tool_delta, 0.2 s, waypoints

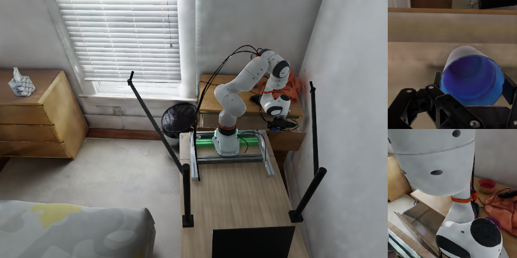R 631 1442 1421, 2 100 3, -100 1 8, 75. Camera 1310, 0 71 71, 100 0 0

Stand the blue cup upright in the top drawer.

R496498525500498500460
